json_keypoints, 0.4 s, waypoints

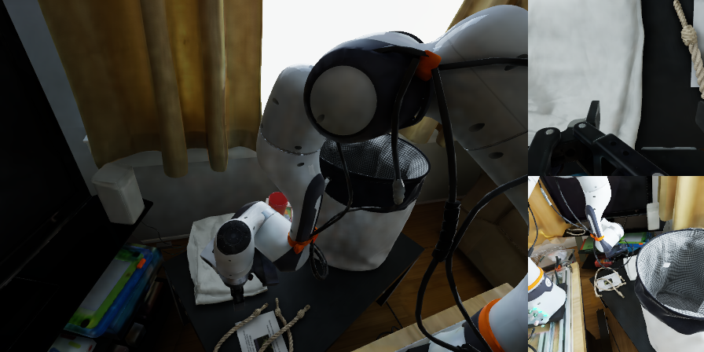R 355 357 118, 22 -4 -97, -97 0 -22, 88. Camera -39 409 859, 75 -22 -62, -23 -97 6
{"arm": {"points": [328.2, 361.1, 234.5, 407.6, 356.9, 129.7, 302.4, 356.7, 105.6]}}

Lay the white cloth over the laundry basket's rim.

{"arm": {"points": [334.5, 361.1, 213.1, 413.2, 360.8, 107.7, 307.8, 361.4, 84.2]}}
